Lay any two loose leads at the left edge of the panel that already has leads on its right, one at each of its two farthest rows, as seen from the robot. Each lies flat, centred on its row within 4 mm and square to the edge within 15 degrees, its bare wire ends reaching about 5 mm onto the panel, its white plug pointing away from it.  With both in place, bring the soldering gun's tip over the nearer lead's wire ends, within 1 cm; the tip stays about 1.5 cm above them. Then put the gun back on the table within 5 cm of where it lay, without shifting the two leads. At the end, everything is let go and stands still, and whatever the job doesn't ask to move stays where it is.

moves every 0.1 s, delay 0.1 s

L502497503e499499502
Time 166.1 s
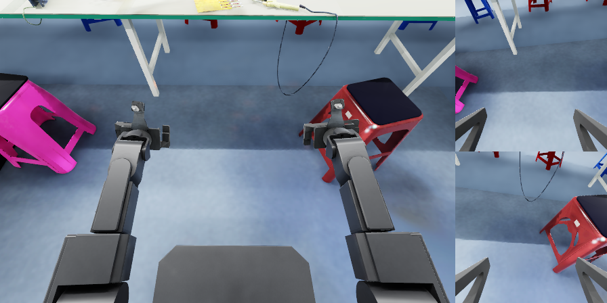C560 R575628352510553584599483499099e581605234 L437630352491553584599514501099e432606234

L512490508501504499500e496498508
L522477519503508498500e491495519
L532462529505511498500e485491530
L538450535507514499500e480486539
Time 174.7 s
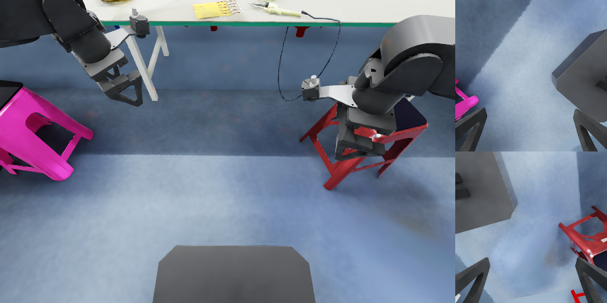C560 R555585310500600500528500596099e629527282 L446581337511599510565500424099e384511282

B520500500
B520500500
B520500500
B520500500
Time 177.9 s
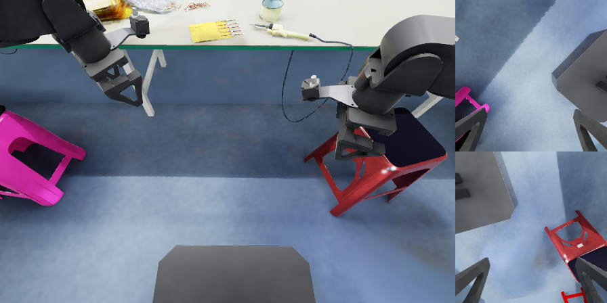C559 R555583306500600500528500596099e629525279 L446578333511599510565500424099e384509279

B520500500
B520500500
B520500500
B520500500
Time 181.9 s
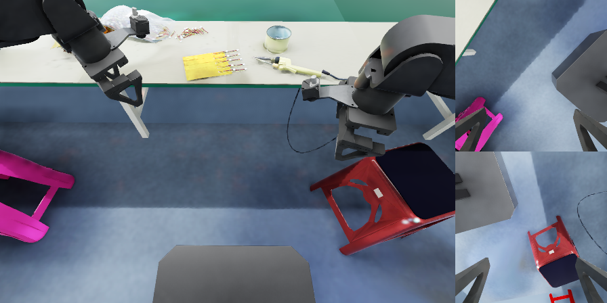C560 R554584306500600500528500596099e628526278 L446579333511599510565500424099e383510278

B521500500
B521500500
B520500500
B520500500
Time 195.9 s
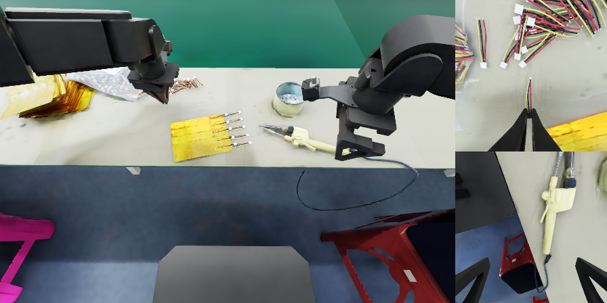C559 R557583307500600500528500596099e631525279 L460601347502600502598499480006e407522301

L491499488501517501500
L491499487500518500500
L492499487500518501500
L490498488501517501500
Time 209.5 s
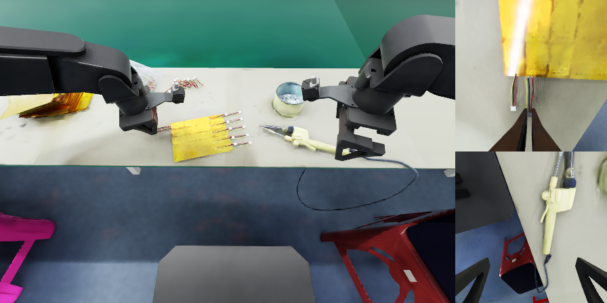C559 R557583307500600500528500596099e631525279 L456604324508600502526500403005e394515290

L498502497
L498503498
L498505499
L498505499
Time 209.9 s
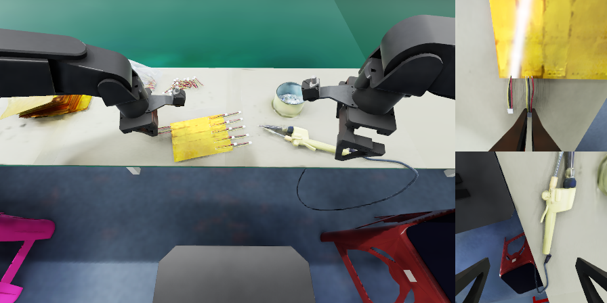C559 R557583307500600500528500596099e631525279 L456605323508600503523501403005e394515290

L498502500
L498499502
L498499502e498502498
L498499502
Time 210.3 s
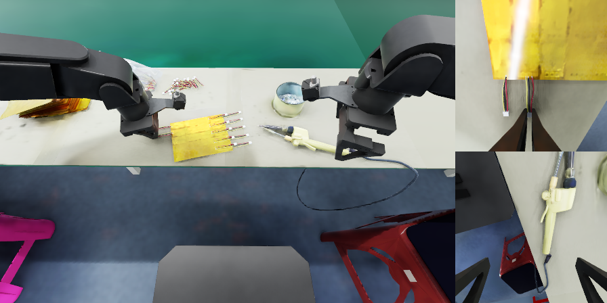C559 R557583307500600500528500596099e631525279 L456606323508600502522500403005e394516290

hold
L498497503
L498497503
L499498502
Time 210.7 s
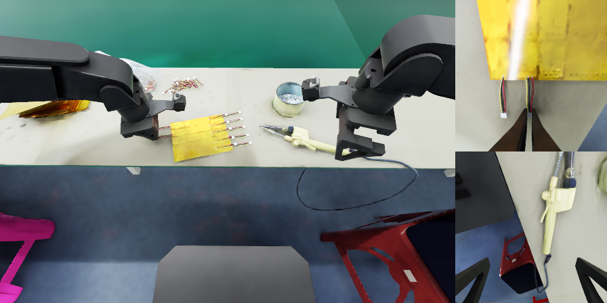C559 R557583307500600500528500596099e631525279 L456607322508600502522500403005e394517290

hold
hold
hold
hold
L500500500500500500514
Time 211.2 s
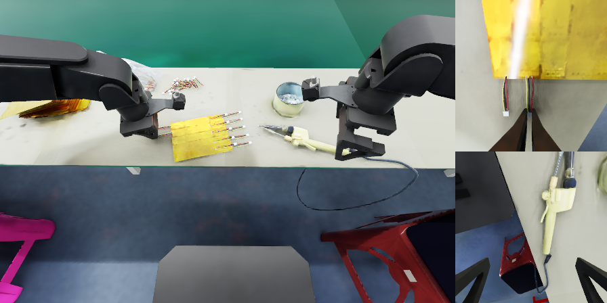C559 R557583307500600500528500596099e631525279 L456606323508600503523501403005e394517290

L500499500500500500509
L500499500500500500505
hold
hold
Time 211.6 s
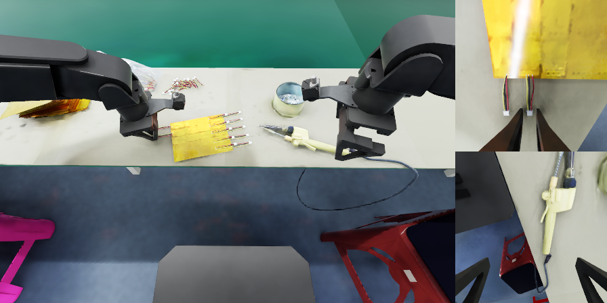C559 R557583307500600500528500596099e631525279 L456606323508600503523501403015e394517290

hold
R501503502500501500493 L500496500
R501505504500501500493 L500493500
R502507505500501500489e497488504 L500490500
R504510507500502499493e497484505 L502487500
R507507508500502497489 L501483497
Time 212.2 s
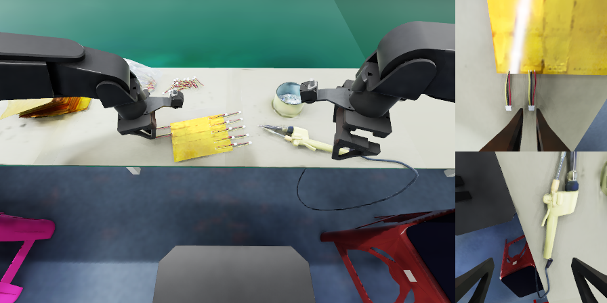C559 R556586307498600499528501596087e630524279 L455605323507600503524501403015e393516289

R505507509500502499493 L498480494
R504509507500501500489e496488505 L493475491
R504509508501501499493e495484506 L491472489501500498500
R506505509501501498489 L491477488503498493500
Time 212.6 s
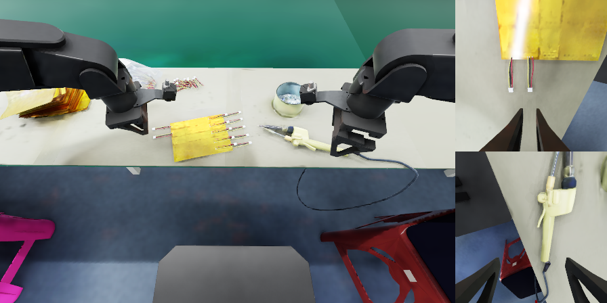C559 R558589309499600499530501595073e629521280 L452597321507600503524501403015e390512284

R502506509501501499494 L490483487504497489500
R503509507500501499490 L488491485504496487500
R502510507500501499493e493490507 L488495486506494485500
R503510507500501499489e493489508 L488497485506494485500
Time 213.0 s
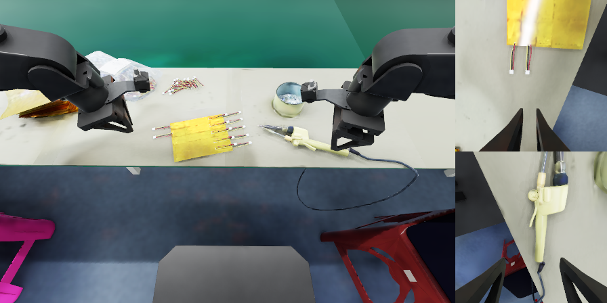C559 R559590311499600500531500595062e629518281 L448591318520598509529503404015e381510273

R504507508501501498493 L487500481504494485500
R502506509501501500489 L488499483505494485500
R502509507500500499493 L488499484505494485500
R502507506e494494506 L494501487502497491500
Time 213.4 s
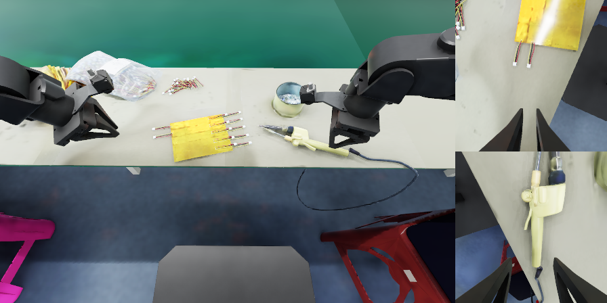C559 R560593313499600500533501594045e627516283 L441590314542588523540505408015e373512256

R501508503e494494506 L494501489502497493500
R502505503 L498499491503498490500
R500504505 L492500488502497491500
R500503505 L494502492501497496500
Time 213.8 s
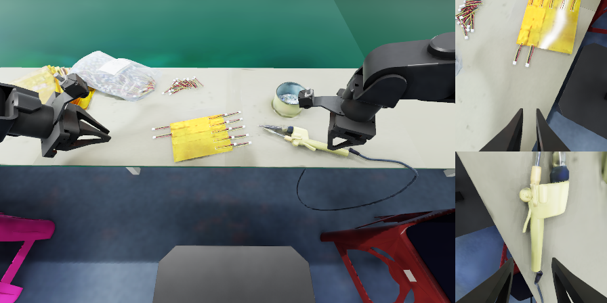C559 R560596313499600499532501595043e626515284 L438589311552580529545504411015e370512247

R501504503 L496502494501498496500
R501505503 L499501493501499494500
R501506503e495495505 L495503491500498494500
R501506503e495495505 L493503492501497494500
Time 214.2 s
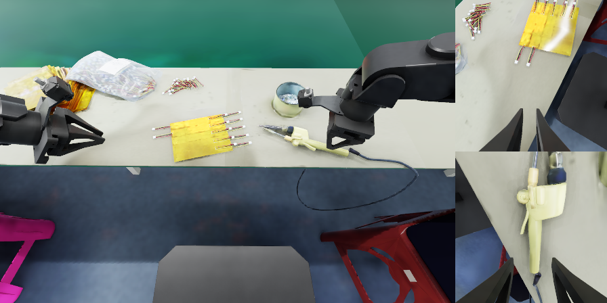C559 R560597313499600499533501595043e626515285 L437588309557575534548503412015e369512242

R502504503 L493503493501497495500
R500501505 L494504494500498497500
R500500505 L497505496
R500500505 L498505498
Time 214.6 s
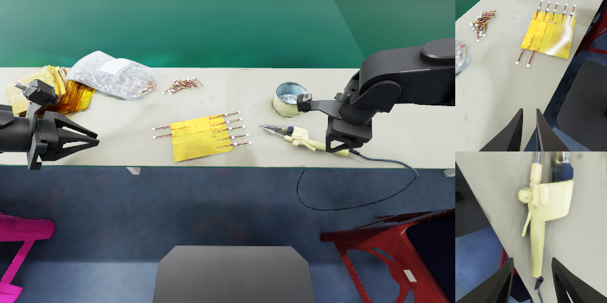C559 R560599313499600498533502595043e625514286 L435587308561570537550503413015e368511238

R500500505 L498505498
R500500504 L498505498
L498504499
L499502500
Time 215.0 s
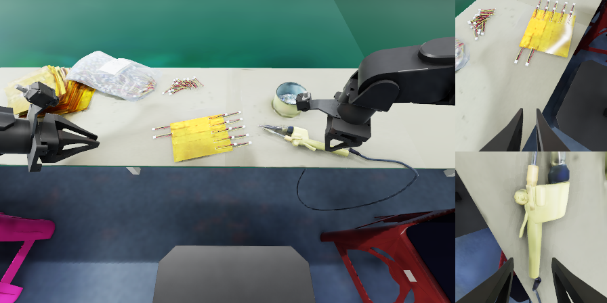C559 R560599314500600499532501595043e624515286 L435588307561570537550502413015e368511238

hold
hold
hold
R500505500
R499509501
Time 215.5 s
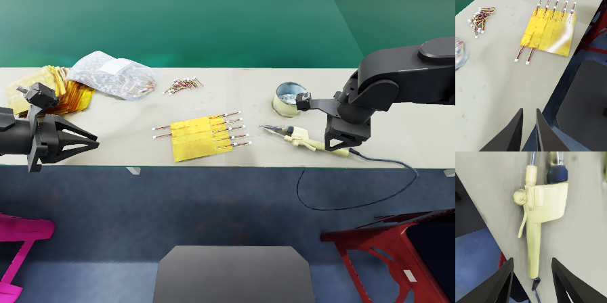C559 R560599314500600500532500595043e624515286 L435588307561570537550502414015e368511238

R500512499
R500510497499501500500
R501511495
R501511495
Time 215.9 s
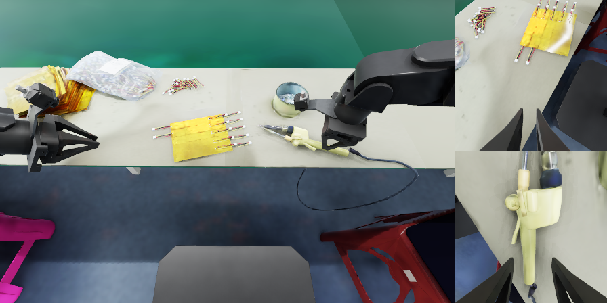C559 R560601316500600502533499594043e623515287 L435588307561570537550502414015e368511238

R501512495
R501509496
R500509496
R500509496
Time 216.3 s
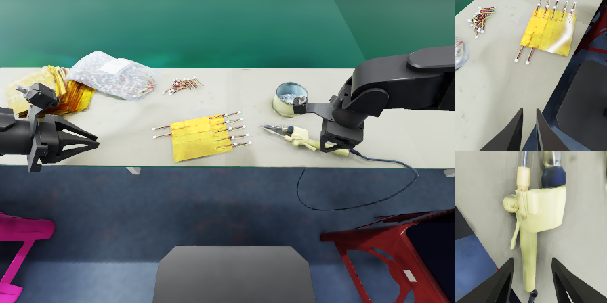C559 R560603316499600502533499594043e623517288 L435588307561570537550502414015e368511238

R500508495498500500491
R501506495499500500491
R501504496499500500495
R501504495
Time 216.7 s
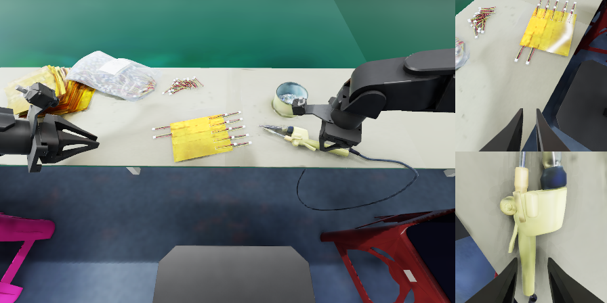C559 R560604316499600502533498594034e623517288 L435588307561570537550502414015e368511238

R501504494
R501504494
R501503495498500500465
R500501497499500500465
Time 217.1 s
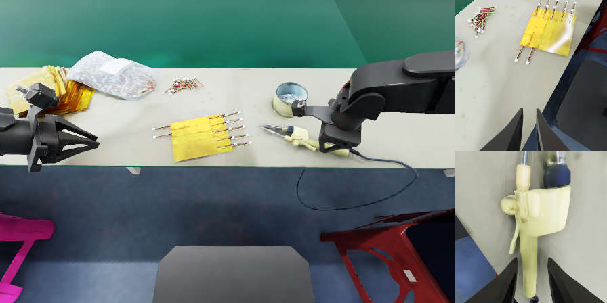C559 R560605315499600502533499594027e623518288 L435588307561570537550502414015e368511238

R500500498499500500480
R500500498499500500483
R500500499500500500483
R500500499500500500483
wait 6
R499490500
R498480500
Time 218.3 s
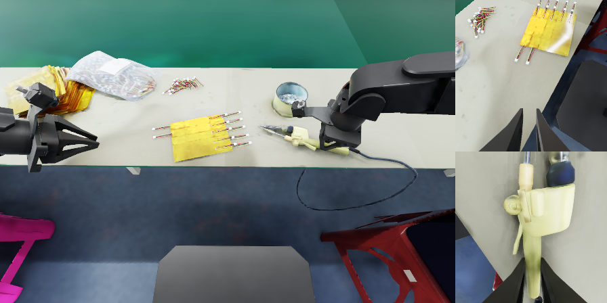C559 R560605315500600501533499594017e623518288 L435588307561570537550502414015e368511238

R481473499499500498490
R467468501500500497490
R453472501500497498490
R453476498500496498490
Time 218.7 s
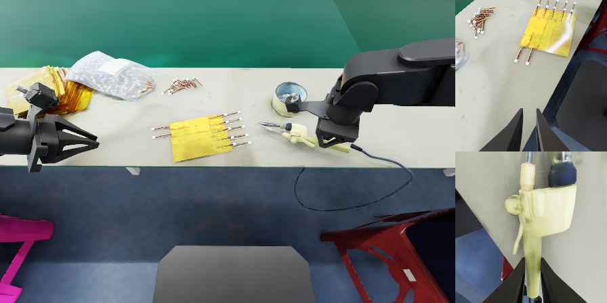C559 R555599313506600497536500593017e618515292 L435588307561570537550502414015e368511238

R459480498499497498490e461479526
R459483498500498499490e458476525
R461485501502497496490
R461490496499497498490
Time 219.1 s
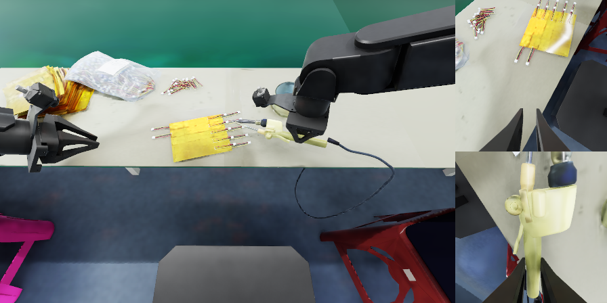C559 R539594313511599496535500594017e604510302 L435588307561570537550502414015e368511238

R461493496499498499490
R460495499500500499490e454486516
R459497501e450484515
R464496504502499497490
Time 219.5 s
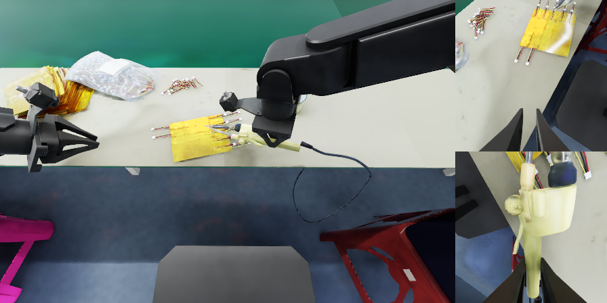C559 R525594309513599493533502594017e588509309 L435588307561570537550502414015e368511238

R469496505
R472497503500501499490
R479497502e475490503
R482499502e477490502
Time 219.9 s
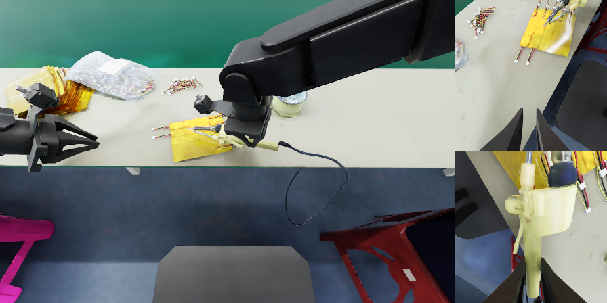C559 R515594310516598494533500595017e575507313 L435588307561570537550502414015e368511238

R488499504
R488497506
R488497504
R490497503
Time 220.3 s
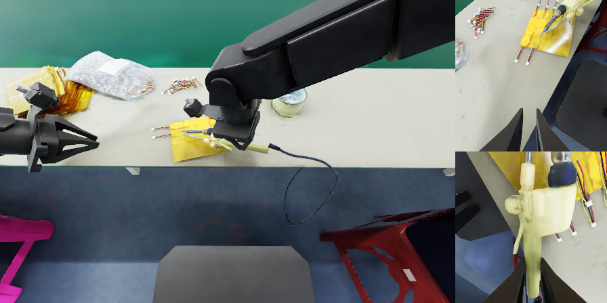C559 R510595309517598494533501595017e568507314 L435588307561570537550502414015e368511238

R491499502
R491500502e488495500
R490501501e487496500
R492501502
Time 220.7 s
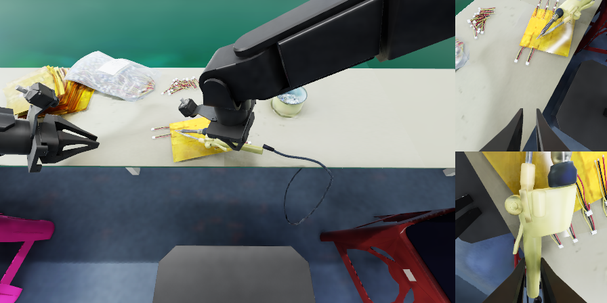C559 R507596309516599493533501594017e566507314 L435588307561570537550502414015e368511238

R494498504
R496497504
R497496503
R497496503
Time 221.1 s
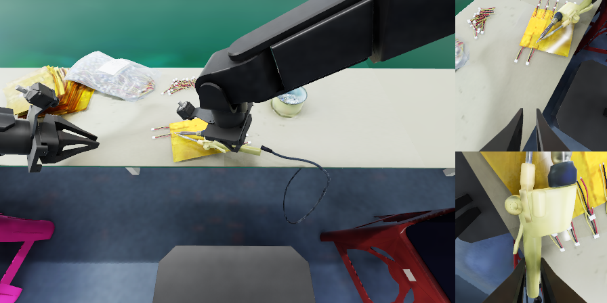C559 R506597309516598494533501594017e564507314 L435588307561570537550502414015e368511238

R497496503
R497496503
R497497502
R497497501
R498497502
R499497502
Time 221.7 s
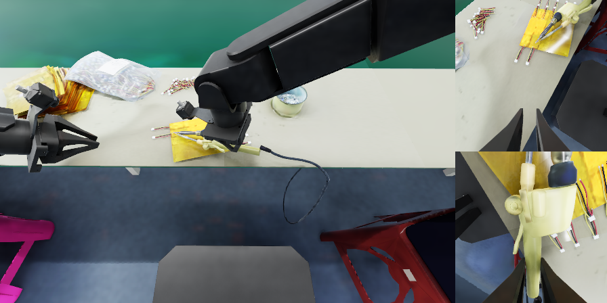C559 R506597309516598493533501594017e563507314 L435588307561570537550502414015e368511238

R499497501
hold
hold
hold
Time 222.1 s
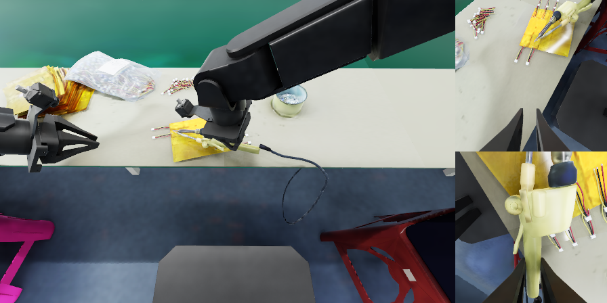C559 R506596310516599494533501594017e564506314 L435588307561570537550502414015e368511238

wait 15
R510495502
R519490503
R532491504501500501490
R541497504501500502490
R534502501
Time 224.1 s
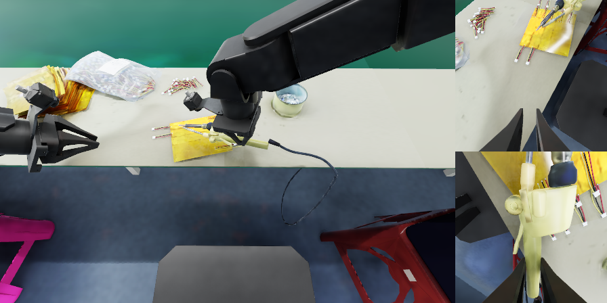C559 R510593311515599494533500594017e569503313 L435588307561570537550502414015e368511238

R534505503502499502490
R536505504503499503490e544509490
R541504504502500502490e550511487
R539507502501501504490
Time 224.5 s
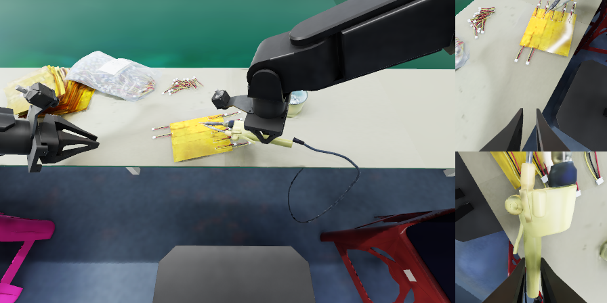C559 R525593313511599497533499594017e584503309 L435588307561570537550502414014e368511238

R537509500501499504490
R539508500501499502490
R542509502502500502490e546516478
R540508502502500503490e548518475
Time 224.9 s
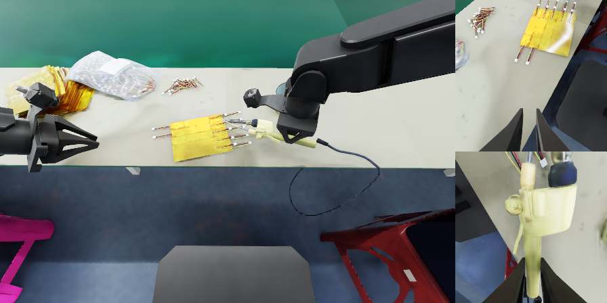C559 R538595314506600498532500595017e600505303 L435588307561570537550502414014e368511238

R537509499500502504490
R535510501502500502490
R531510502
R530510502501501500490e527514479
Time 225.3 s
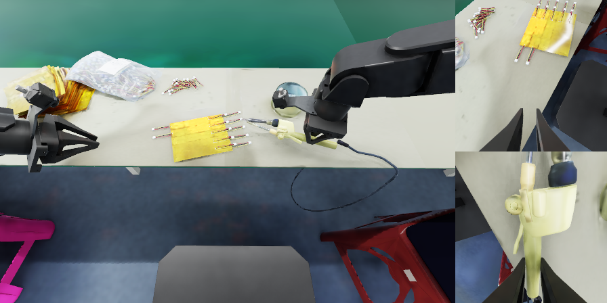C559 R550597314500600500532500595017e614509295 L435588307561570537550502414014e368511238

R521508503e521516484
R515512503501503501490
R513513503
R514512503
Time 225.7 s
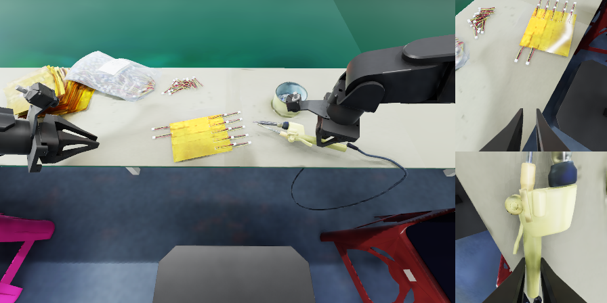C559 R555600314499600499532501595017e620513290 L435588307561570537550502414014e368511238

R514511502
R512512500
R511513500e506512495
R511514500e506513495
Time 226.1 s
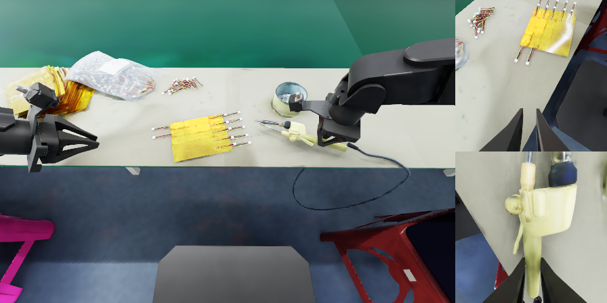C559 R557601315499600501532500595017e621514290 L435588307561570537550502414014e368511238

R509513500
R508510502
R508507503
R507506502
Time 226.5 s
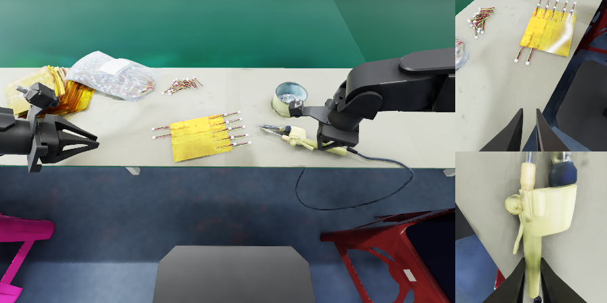C559 R558604314499600500532500595017e621517289 L435588307561570537550502414014e368511238

R507506501
R506505501
R507505501
R506505501
R505504500
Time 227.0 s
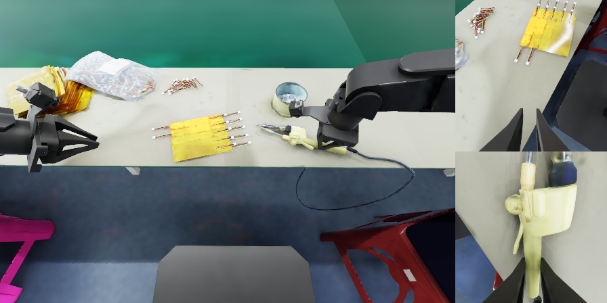C559 R558605315499600501532499595017e622517289 L435588307561570537550502414014e368511238

R505503499
R504503499
R503502499
R502502500
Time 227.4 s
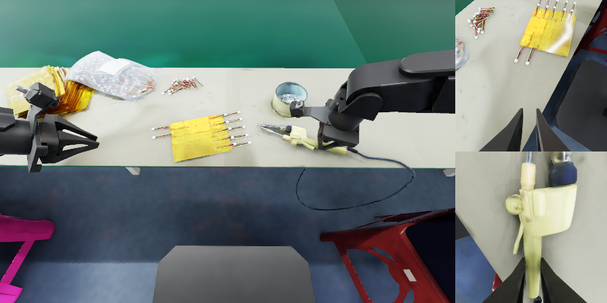C559 R559605315499600501532499595017e622517289 L435588307561570537550502414014e368511238

R502502500
R502502500500500500527
R502502500500500500527
R502501499500500499524
R499499499500499500505
R497498499
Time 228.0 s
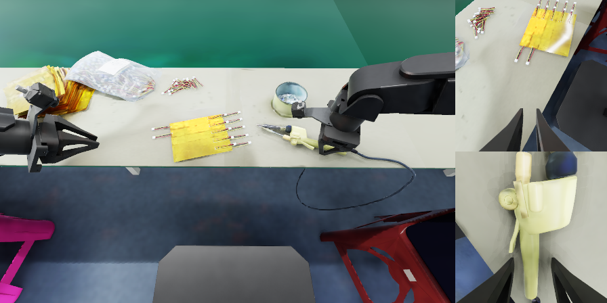C559 R560606315500600501533499594042e622518288 L435588307561570537550502414014e368511238

R497498499
R498498499
R498489500
R497479500
R496466501
R495460500
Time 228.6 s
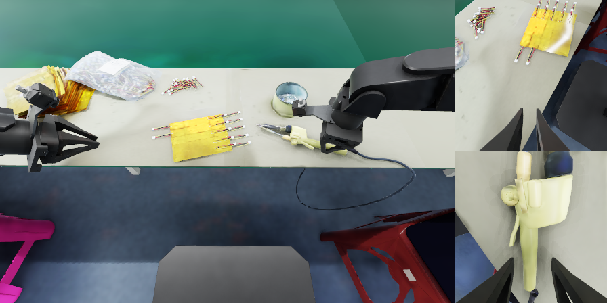C559 R560603315502600501532498595043e623515288 L435588307561570537550502414014e368511238

R496454500
R495450499
R496466499
R496485499
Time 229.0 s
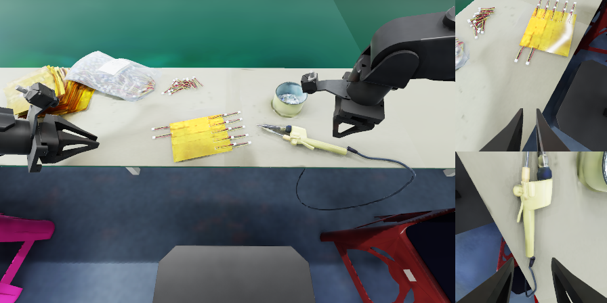C559 R560588316502600501532499595043e625508285 L435588307561570537550502414014e368511238

R498498495
R498499494
R498500494
R499500496
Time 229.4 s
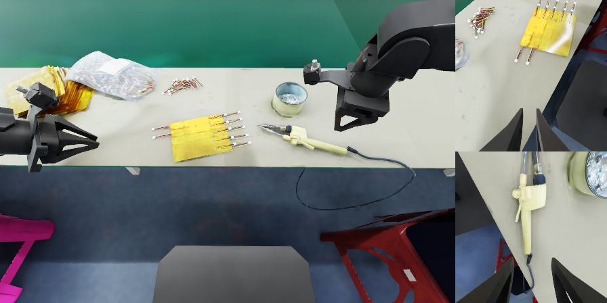C559 R559584317500600503532497595043e625506284 L435588307561570537550502414014e368511238

R499500498
hold
hold
hold
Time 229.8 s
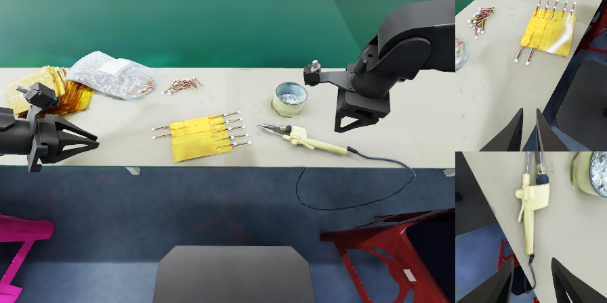C559 R559584316500600502532498595043e625506284 L435588307561570537550502414014e368511238

hold
hold
hold
hold
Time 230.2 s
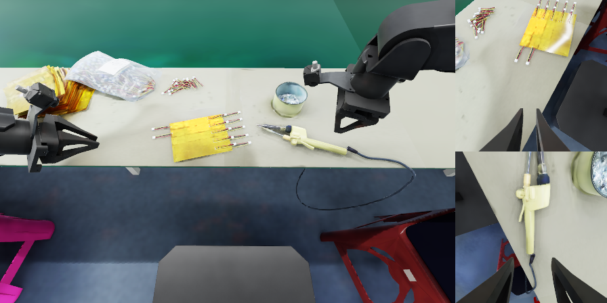C559 R559584316500600502532498595043e625506284 L435588307561570537550502414014e368511238

hold
hold
hold
hold
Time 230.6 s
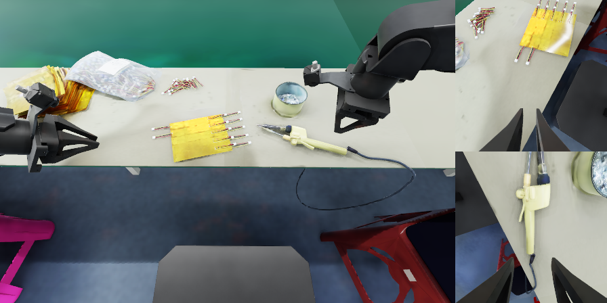C559 R559584316500600502532498595043e625506284 L435588307561570537550502414014e368511238

hold
hold
hold
hold
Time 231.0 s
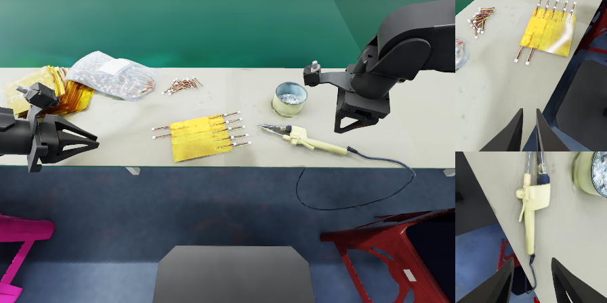C559 R559584316500600502532498595043e625506284 L435588307561570537550502414014e368511238

done
